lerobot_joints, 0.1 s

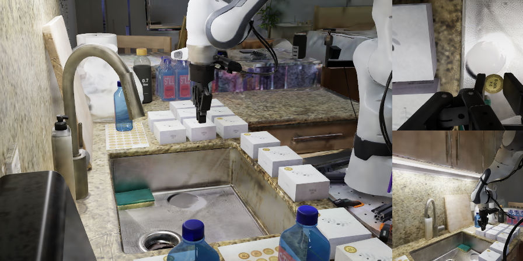R joints -19 0 -21 -138 2 139 -31, 373 -315 95, 1 1 -100, 16 99 1, 18. Camera 875 772 459, -39 -87 -32, -91 41 0
{"j1.pos": -19.3, "j2.pos": 0.5, "j3.pos": -21.4, "j4.pos": -138.4, "j5.pos": 1.7, "j6.pos": 139.2, "j7.pos": -31.5, "grip.pos": 22}

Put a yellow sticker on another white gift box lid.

{"j1.pos": -24.4, "j2.pos": 10.9, "j3.pos": -24.3, "j4.pos": -126.1, "j5.pos": 6.1, "j6.pos": 135.9, "j7.pos": -42.9, "grip.pos": 10}
